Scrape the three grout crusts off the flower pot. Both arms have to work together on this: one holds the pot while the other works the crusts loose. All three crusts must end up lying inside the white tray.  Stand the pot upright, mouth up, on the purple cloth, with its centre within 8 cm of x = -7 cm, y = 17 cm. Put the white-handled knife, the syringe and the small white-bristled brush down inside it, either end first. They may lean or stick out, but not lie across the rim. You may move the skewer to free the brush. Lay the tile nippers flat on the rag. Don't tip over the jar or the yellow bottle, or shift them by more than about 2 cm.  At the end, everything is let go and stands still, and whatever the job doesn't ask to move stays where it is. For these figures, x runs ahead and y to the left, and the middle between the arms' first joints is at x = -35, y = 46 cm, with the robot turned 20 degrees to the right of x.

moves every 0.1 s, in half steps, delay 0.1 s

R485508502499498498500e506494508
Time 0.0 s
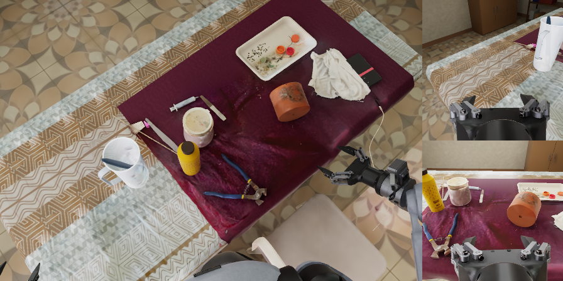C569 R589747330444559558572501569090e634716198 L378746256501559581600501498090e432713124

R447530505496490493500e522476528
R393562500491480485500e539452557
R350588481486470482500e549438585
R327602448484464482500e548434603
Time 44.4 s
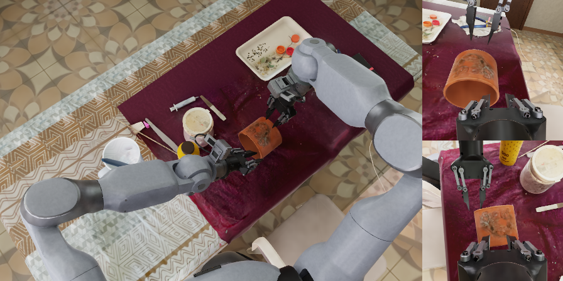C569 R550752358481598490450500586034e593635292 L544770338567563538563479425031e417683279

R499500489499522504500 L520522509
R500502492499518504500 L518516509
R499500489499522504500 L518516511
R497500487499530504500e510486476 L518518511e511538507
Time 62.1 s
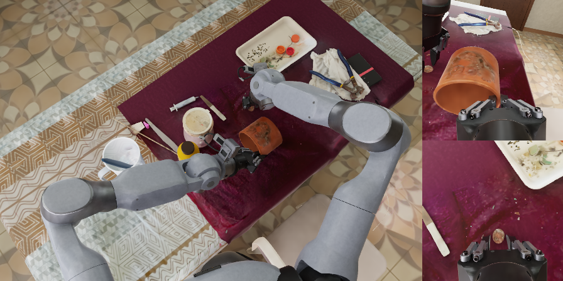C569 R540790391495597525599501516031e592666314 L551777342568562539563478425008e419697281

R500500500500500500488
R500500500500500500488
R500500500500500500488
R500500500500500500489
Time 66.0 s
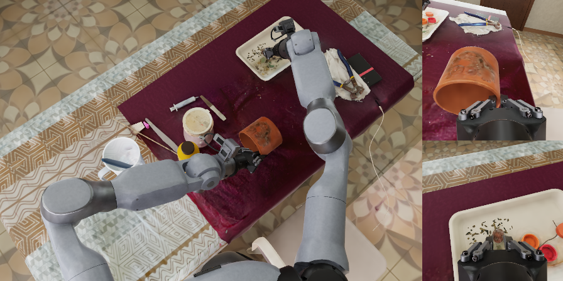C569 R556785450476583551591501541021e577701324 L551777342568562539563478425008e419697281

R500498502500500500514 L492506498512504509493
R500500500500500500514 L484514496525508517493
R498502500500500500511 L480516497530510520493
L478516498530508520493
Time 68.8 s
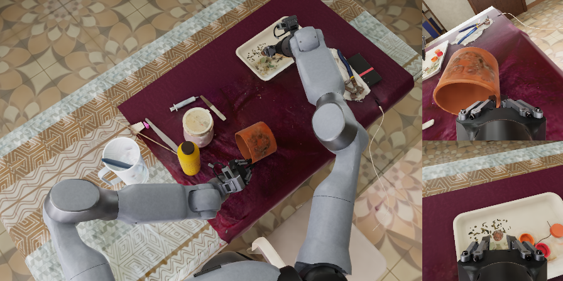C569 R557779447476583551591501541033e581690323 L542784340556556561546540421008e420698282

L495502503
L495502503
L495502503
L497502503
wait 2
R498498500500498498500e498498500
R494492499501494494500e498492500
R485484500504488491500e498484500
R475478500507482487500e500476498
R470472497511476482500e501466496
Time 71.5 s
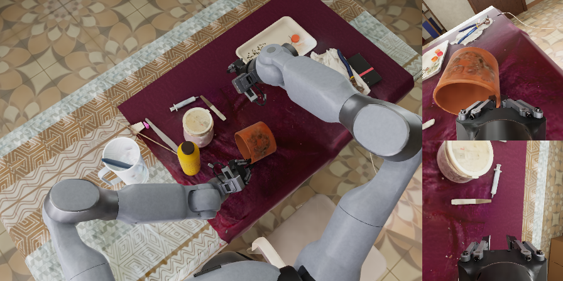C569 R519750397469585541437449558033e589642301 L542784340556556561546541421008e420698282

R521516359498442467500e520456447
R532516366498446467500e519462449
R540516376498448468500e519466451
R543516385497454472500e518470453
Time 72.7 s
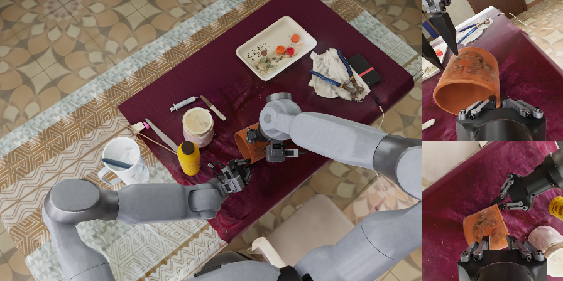C569 R537756345491597521401493490033e596628280 L542784340556556561546541421008e420698282

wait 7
R500504500
R500508500501500502500
R500508500
R500508500501502502500
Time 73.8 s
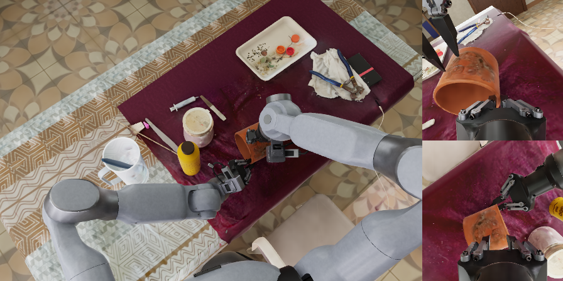C569 R537757345490597522401493489033e597628281 L542784340556556561546541421008e420698282

R500510502
R500512500500502500500
R502510500502504500500
R500508500
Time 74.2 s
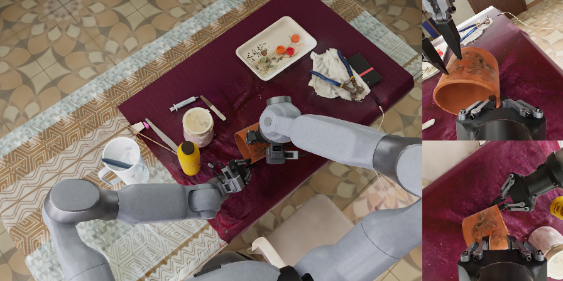C569 R537759346490597523401492490033e597629281 L542784340556556561546541421008e420698282

R500508498
R500506500
R500506500
R500504502
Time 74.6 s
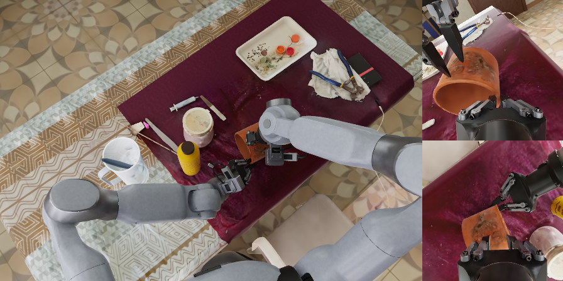C569 R537760346490597523401492491033e597629282 L542784340556556561546541421008e420698282

R500504502
R500504502
R500504502
R500506502
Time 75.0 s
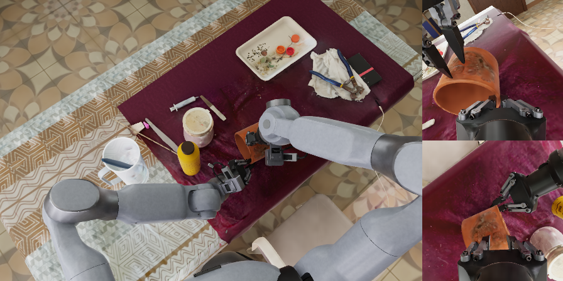C569 R537761346490597523401492491033e596629283 L542784340556556561546541421008e420698282

R500500500
R500500500
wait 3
R500502500
R500502500500500500494
R500502500500500500494
R502502500500500500488
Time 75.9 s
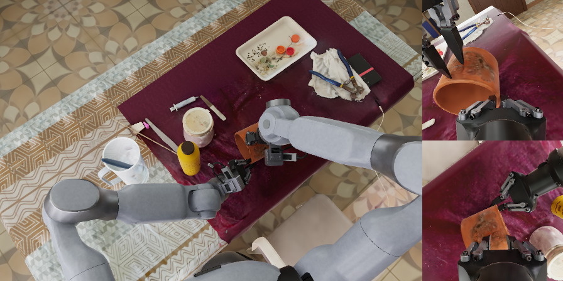C569 R537761346490597524401492491031e596629283 L542784340556556561546541421008e420697282

R502502500500500500488
R502502500500500498488
R502502500500500498488
R500500500500500500490
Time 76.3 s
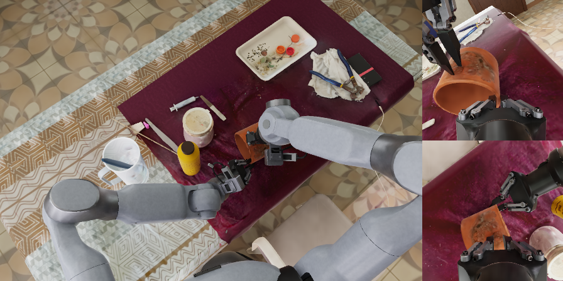C569 R537761346490597524401492491019e596629283 L542784340556556561546541421008e420697282

R500500500500500500490
R500500500500500500494
R500500500500500500494
R502496499500500500494
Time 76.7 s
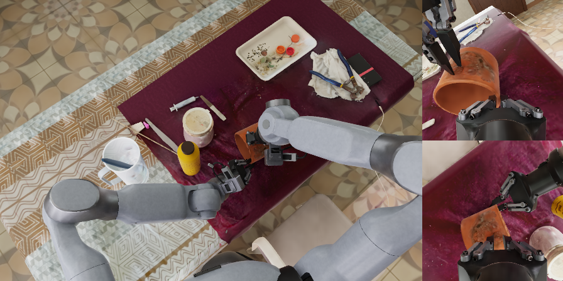C569 R537761346490597524401492491018e596629283 L542784340556556561546541421008e420697282

R503490497500500500504
R503470495
R504454493
R498464500
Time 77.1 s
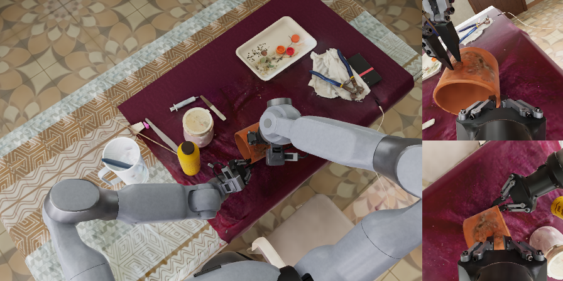C569 R538758345490597523401492491018e597628281 L542784340556556561546541421008e420697282

R498484501
R498496500
hold
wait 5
R498498508e499502504
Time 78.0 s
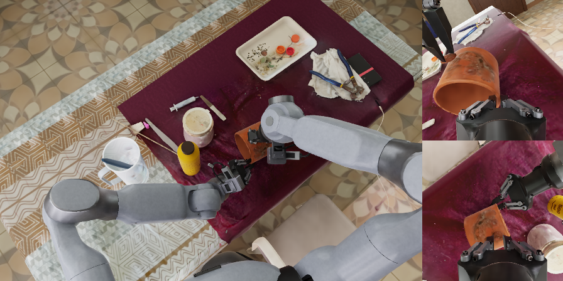C569 R537754345490597524401492491018e597627278 L542784340556556561546541421008e420697282

R495498528502502500500e495506513
R489496559506506501500e487510528
R486496587510510502500e481516541
R482496613514512503500e476524554
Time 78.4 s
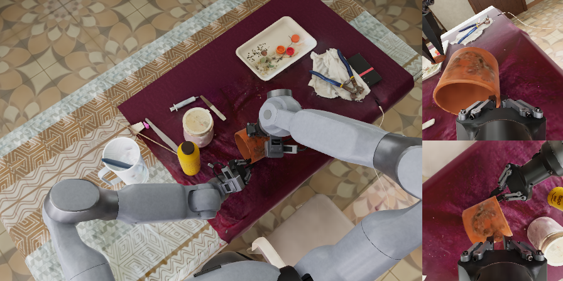C569 R536754352490596526401492493018e596629282 L542784340556556561546541421008e420697282

R477496630513514505500e472532563
R474498644515516506500e468542570
R475502657517520506500e464552576
R476510659516522508500e462562577
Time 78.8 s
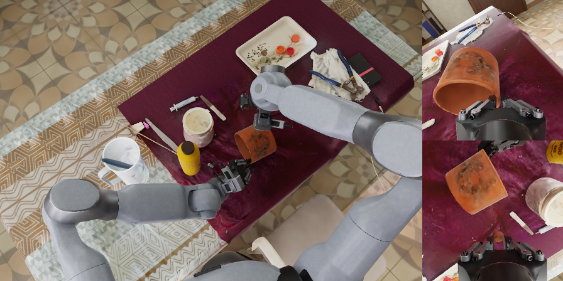C569 R532753378490593537401489502018e590636294 L542784340556556561546541421008e420697282

R482516661514524510500e462570577
R491522659514528510500e463580573
R501530653514530512500e466588570
R512540639514530512500e468592562
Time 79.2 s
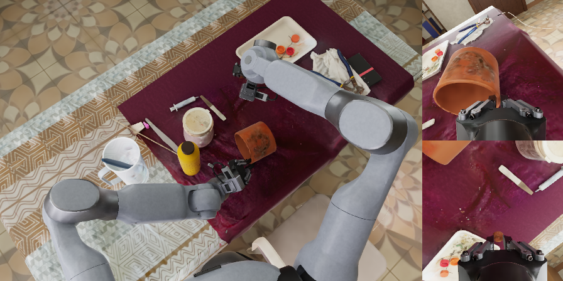C569 R529757409492588547403481518018e583650309 L542784340556556561546541421008e420697282

R527550629512532511500e470596554
R539558613508534510500e472598546
R552562596506534508500e476596539
R560564579507532506500e482592529
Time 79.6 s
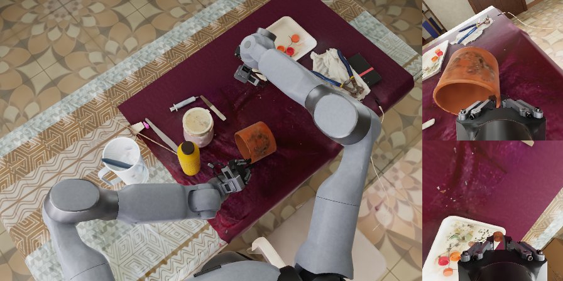C569 R534767433497584555411473537018e577668319 L542784340556556561546541421008e420697282

R565564562507530506500e486582521
R564560547505526505500e488572515
R556550533503522505500e489560510
R544536523501516502500e492546506
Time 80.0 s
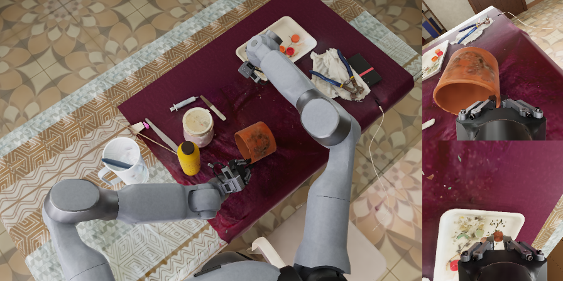C569 R547779444505582557421468553018e574683323 L542784340556556561546541421008e420697282

R528522513500510500500e495528503
R513510507e498512501
R503502503
hold
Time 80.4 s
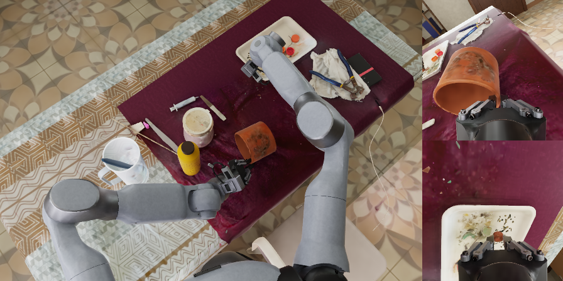C569 R551783447508582557425467557018e573689324 L542784340556556561546541421008e420697282

hold
hold
R500502500500500500516
R500500500500500500516
R500500500500500500512
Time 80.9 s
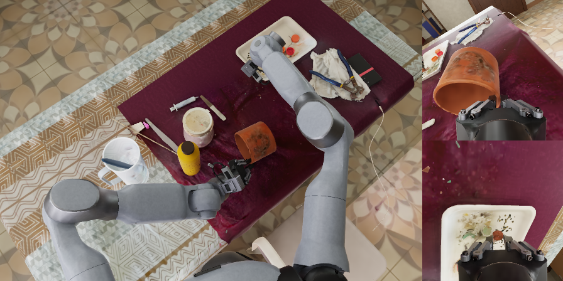C569 R551783447508582557425467557025e573689324 L542784340556556561546541421008e420697282

hold
hold
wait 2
R501478490500500500495
R499454479500500500495
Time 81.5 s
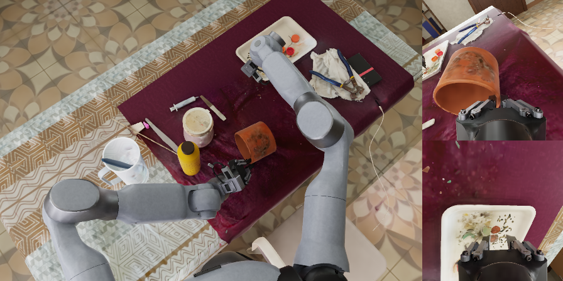C569 R551783446508582557425468557032e573688324 L542784340556556561546541421008e420697282

R497458487
R495484495
R501504496
R504502499
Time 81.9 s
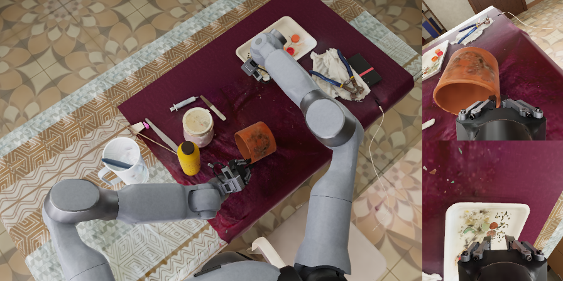C569 R550777444508582557425467557028e577683323 L542784340556556561546541421008e420697282

hold
hold
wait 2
R497496497e502494499
R486484482497498503500e507478496
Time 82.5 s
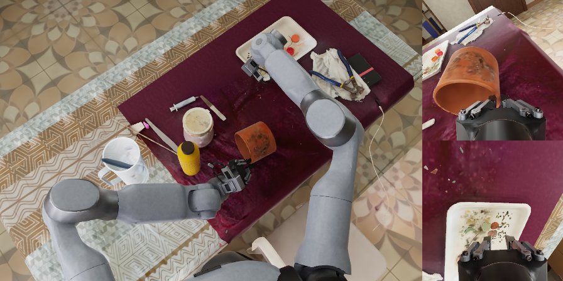C569 R551777444508582557425467557028e577682323 L542784340556556561546541421008e420697282

R472468462493498504500e513456489
R463452441490498506500e519436482
R457446417486496507500e525420473
R464446390482496506500e532410465
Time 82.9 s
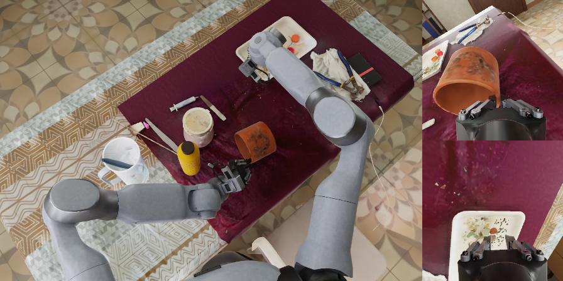C569 R546771435505585552425468559028e580673320 L542784340556556561546541421008e420697282

R470448367478496505500e536406454
R478456344474496504500e538406446
R490462326472498503500e543410437
R499470314470500503500e544418431
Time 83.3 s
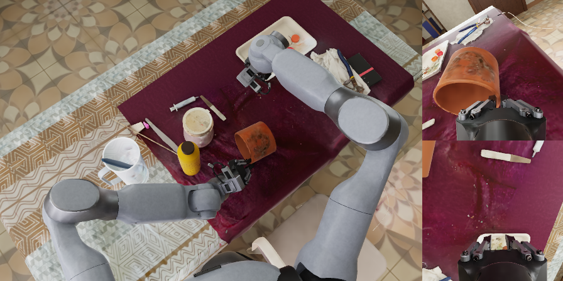C569 R541761407501593538426475562028e587656311 L542784340556556561546541421008e420697282

R505476309468500502500e545428429
R507482316471500501500e542440430
R510486329473500501500e539452436
R509492352477500502500e533464444
